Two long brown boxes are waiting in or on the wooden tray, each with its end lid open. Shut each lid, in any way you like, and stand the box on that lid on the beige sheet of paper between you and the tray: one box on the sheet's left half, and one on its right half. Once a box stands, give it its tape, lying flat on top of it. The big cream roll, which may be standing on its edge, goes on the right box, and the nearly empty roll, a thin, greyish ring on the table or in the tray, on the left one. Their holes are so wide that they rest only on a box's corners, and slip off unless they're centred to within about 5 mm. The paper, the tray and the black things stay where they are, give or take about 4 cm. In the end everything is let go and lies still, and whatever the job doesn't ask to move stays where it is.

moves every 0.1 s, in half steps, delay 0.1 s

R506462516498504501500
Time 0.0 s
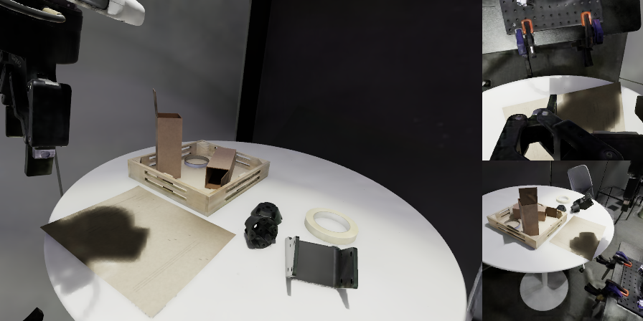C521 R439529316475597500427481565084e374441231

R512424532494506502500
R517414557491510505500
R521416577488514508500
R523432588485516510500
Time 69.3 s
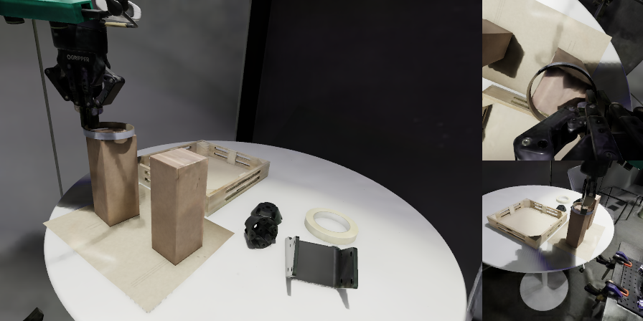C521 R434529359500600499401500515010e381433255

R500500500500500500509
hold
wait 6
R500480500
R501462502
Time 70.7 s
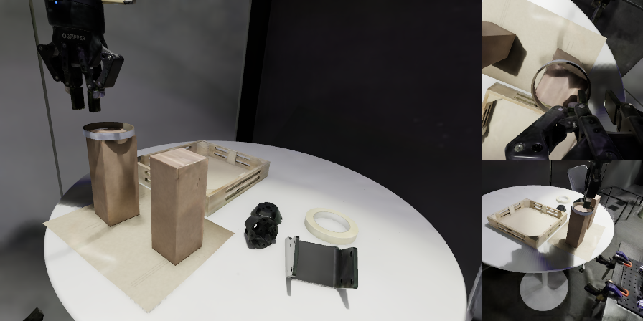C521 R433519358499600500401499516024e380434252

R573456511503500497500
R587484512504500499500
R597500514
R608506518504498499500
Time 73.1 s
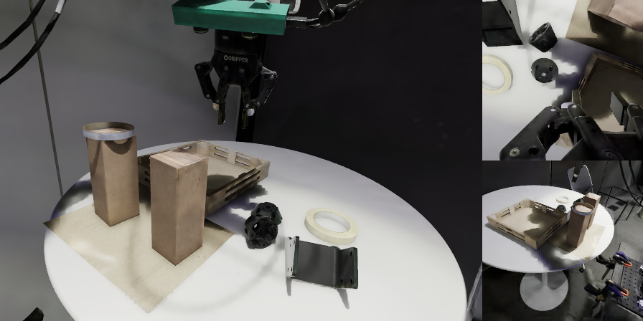C521 R498522360503599516403499523036e407434273

R581548520509498498500
R584554518509498498500
R585560519509496498500
R592566518507496496500
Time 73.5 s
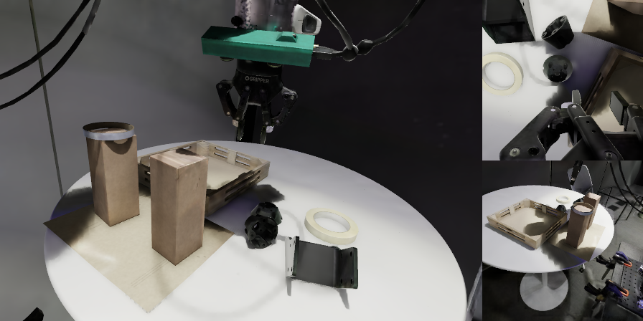C521 R508529361503598519403499525036e412436277

R580558516507498496500
R582562516507498496505
R585566516507498496505
R592570515509498495500
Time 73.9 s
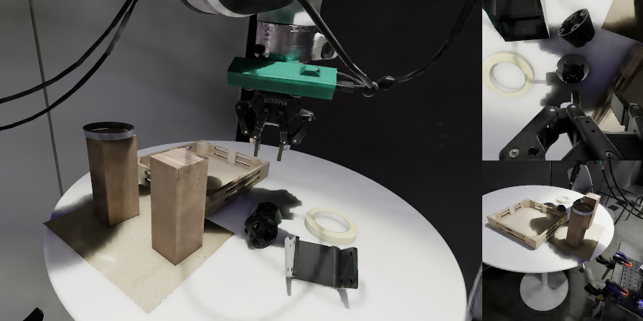C521 R516536361504598521403499525039e419439282

R581562515507498496500
R584566515507498496500
R587568515509498495500
R592570515509498495500
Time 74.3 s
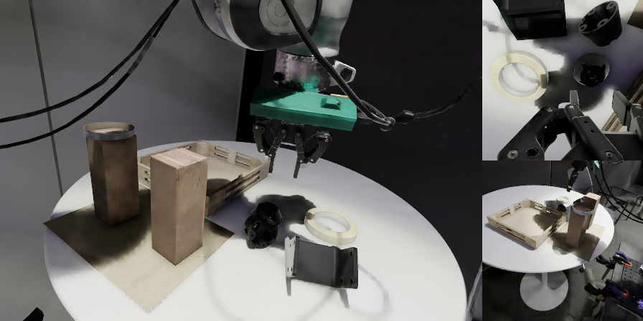C521 R525544362505597523404499526041e426443286

R581562512507498496500
R577560513507498496500
R568552515507498496500
R563548515507498496500
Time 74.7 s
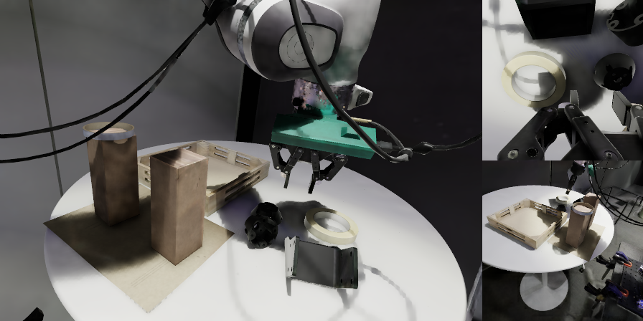C521 R534551361506597525404499527041e432447290

R557544514507496496500
R551540514507496496500
R546536513507496496500
R540532513506498498500
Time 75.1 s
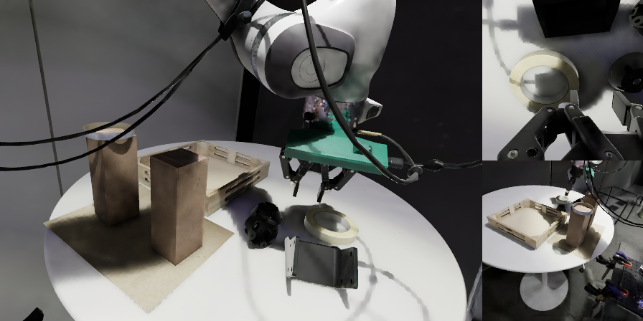C521 R540555362507596526404499527041e436451292

R536530511506498498500
R536530511506498498500
R535530510506498498500
R532528509505496496500
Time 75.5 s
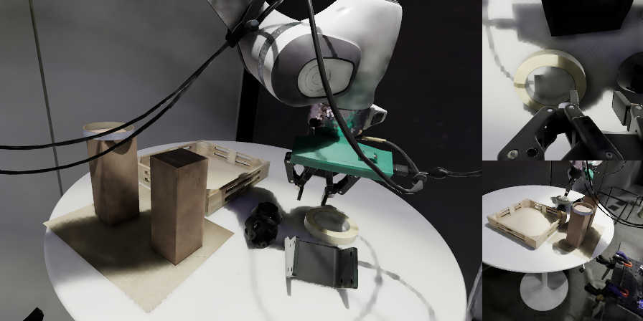C521 R542557362507596527404499528041e438453293

R529524509505496496500
R523522509505496496500
R521520509506496498500
R521518509506498498500
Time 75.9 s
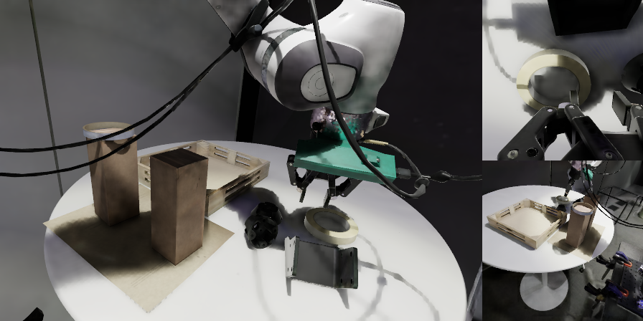C521 R543558363507596527404499528041e440454293

R521518506506498498500
R520518504
R513514502
R505506503
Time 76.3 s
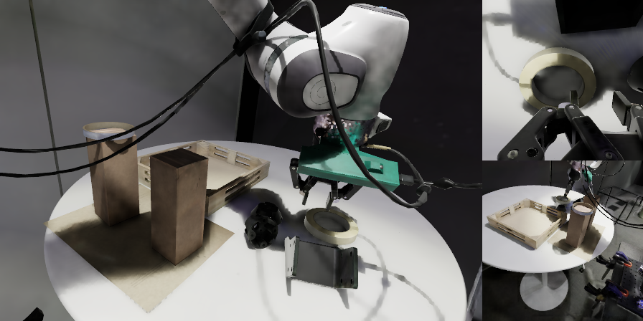C521 R546560363508595529404499527041e441455293

R501500504
R498496504
R497494500
R496496498
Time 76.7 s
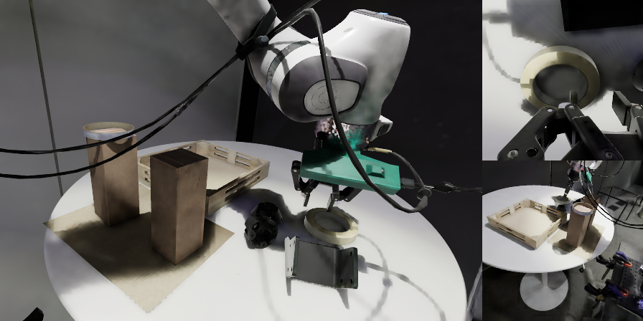C521 R546561364508595530404500526041e442456294

R495498497
R495498497
R495498497
R495498497
R495498497
R495498497
R495522510
R494546521
R497562527
R502572530
R507562523
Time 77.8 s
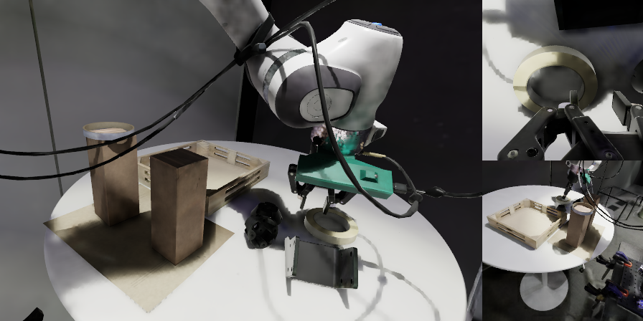C521 R545565366507595530403499526041e443457295

R511546519
R513524515500500497460
R513510512500500497460
R513504512500500497463
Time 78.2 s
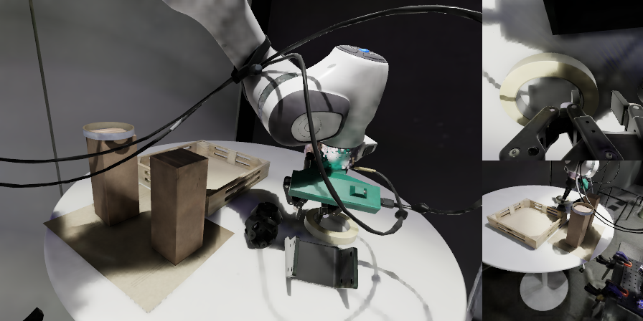C521 R545571367507595529404499526032e445460297

R512506511500500497473
R511508509500500497480
R511508509500500497480
R511508509500500497480
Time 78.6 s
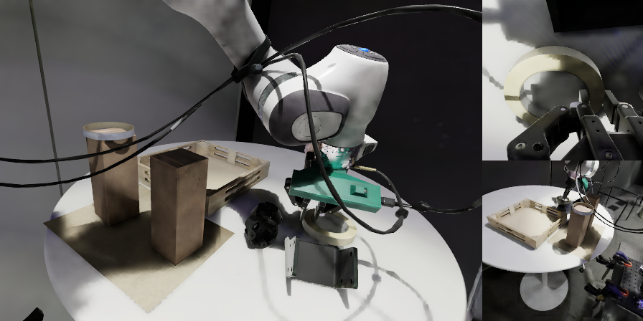C521 R545571367508595529404499526020e445460297

R509508508
R507508505
R504508502
R500508500
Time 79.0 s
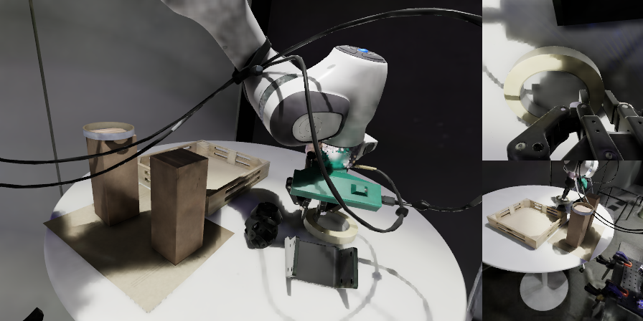C521 R546571368508595530403500526020e445461297

R499490498
R499474498
R493436495
R489398494498498501490
R456372477498496501490
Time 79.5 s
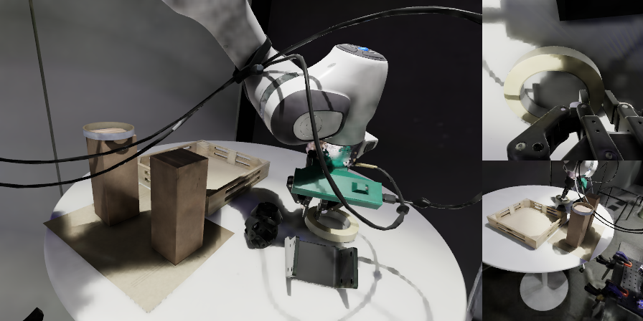C521 R547569369509595530403501526020e445460297

R422356456498494504490
R423388453497496505490
R400394439494496505490
R385400430494494505490
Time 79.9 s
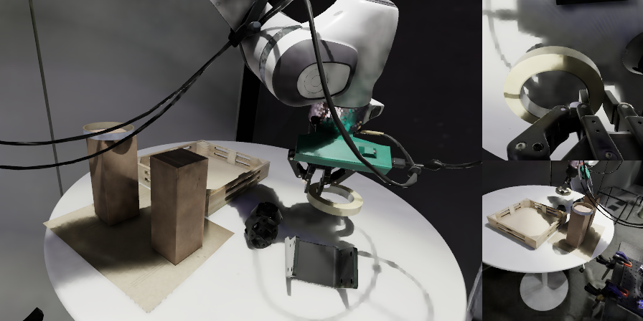C521 R544554369509594532403501523020e439453293

R400424439494496505490
R387414433494496505490
R379406427494494505490
R398424437495496504490
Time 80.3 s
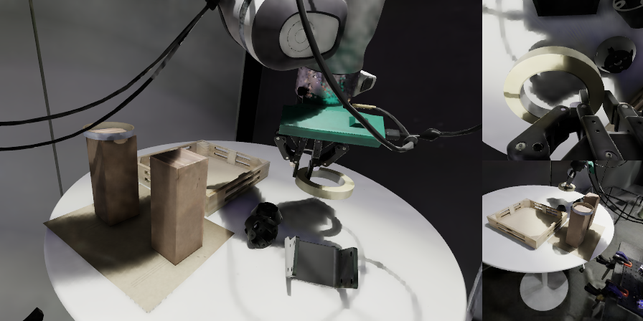C521 R534543365508594532402501521020e430445287

R387416433495496504490
R378414428494496502490
R369420428494494502490
R368426429495496504490
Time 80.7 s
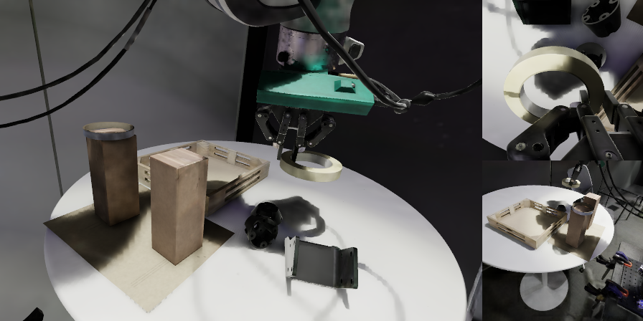C521 R523533360506595532402501517020e419438280

R372434431495496504490
R373446432
R374456434496498501490
R376462435496498501490
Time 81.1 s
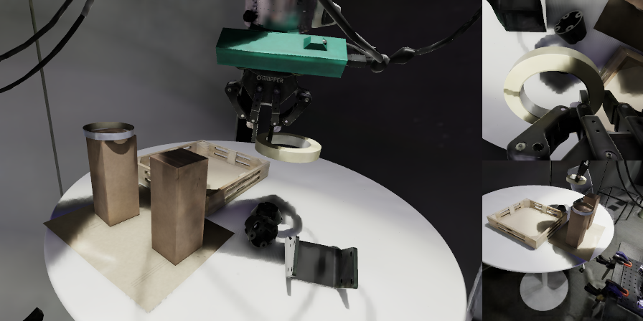C521 R509524354505595532401500515020e407434271

R371468436496496501490
R370470438
R368474439
R396480447
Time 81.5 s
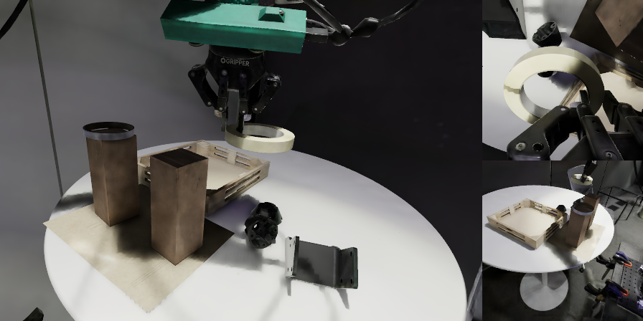C521 R495521350504595532401500512020e397432263

R396484447496498501490
R395488445
R392490445
R411492452
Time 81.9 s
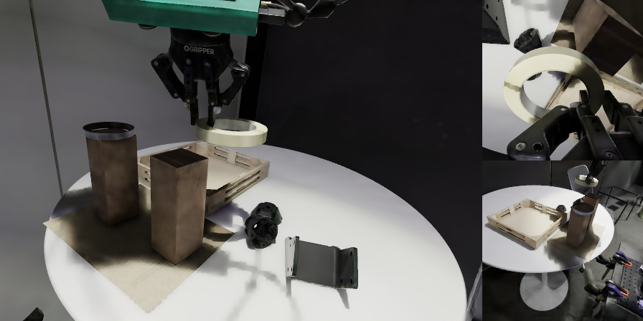C521 R484519347503595532401499511020e388433255

R418498454496500498490
R427504455
R431508457
R439508460496500498490
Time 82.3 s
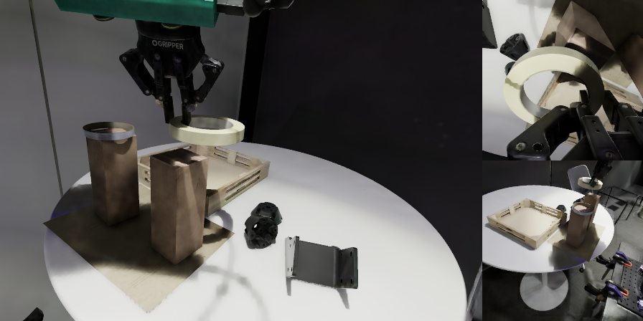C521 R476519344503595532400499510020e381434250

R449510465
R460514469
R468516472
R473518475
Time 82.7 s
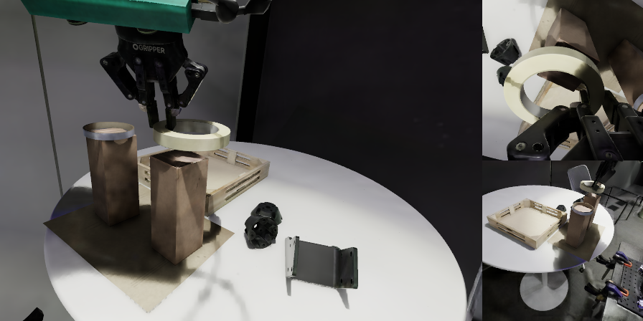C521 R471521342502595532400499509020e378435247

R475516477
R476516478
R477510480
R480504480
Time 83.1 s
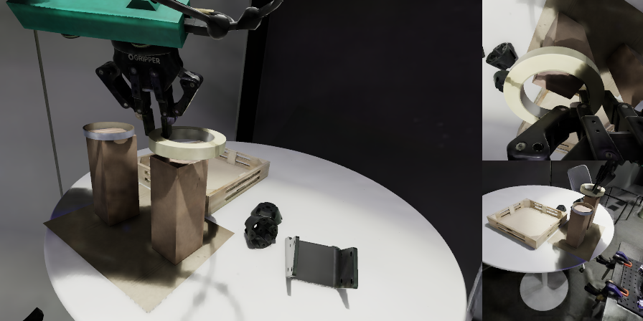C521 R470524341501595531400499509020e378435247

R480500480
R482496482
R484496482
R488494486
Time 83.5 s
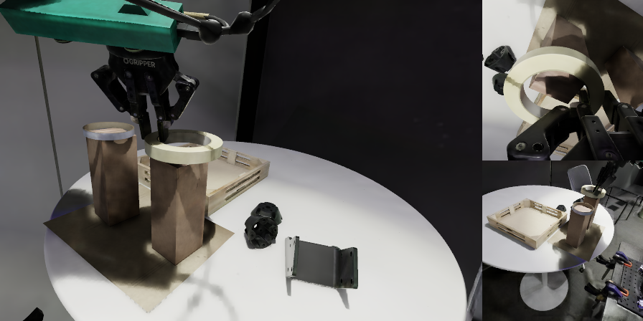C521 R469525340502595531400499509020e377435246

R493496492
R497498497
hold
R503502503
